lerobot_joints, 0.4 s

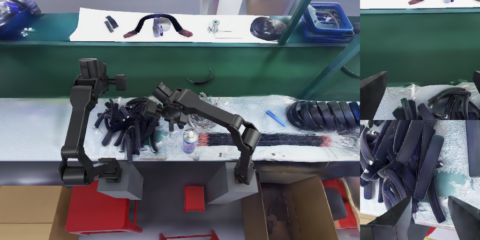R joints 58 105 98 -57 -3 66, 223 80 174, 18 41 -90, -7 -90 -43, 37. L joints 0 70 74 -43 0 0, 355 307 279, 78 1 -63, 1 -100 -1, 86. Camera -190 6 963, 46 -1 -89, 1 -100 2
{"right_j1.pos": 58.2, "right_j2.pos": 105.0, "right_j3.pos": 98.2, "right_j4.pos": -56.9, "right_j5.pos": -3.3, "right_j6.pos": 65.7, "right_grip.pos": 43, "left_j1.pos": 0.3, "left_j2.pos": 69.8, "left_j3.pos": 74.2, "left_j4.pos": -43.3, "left_j5.pos": 0.0, "left_j6.pos": 0.3, "left_grip.pos": 100}

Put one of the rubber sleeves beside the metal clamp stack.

{"right_j1.pos": 56.1, "right_j2.pos": 115.5, "right_j3.pos": 105.1, "right_j4.pos": -57.9, "right_j5.pos": -9.4, "right_j6.pos": 81.9, "right_grip.pos": 43, "left_j1.pos": 0.3, "left_j2.pos": 69.8, "left_j3.pos": 74.2, "left_j4.pos": -43.3, "left_j5.pos": 0.0, "left_j6.pos": 0.3, "left_grip.pos": 100}
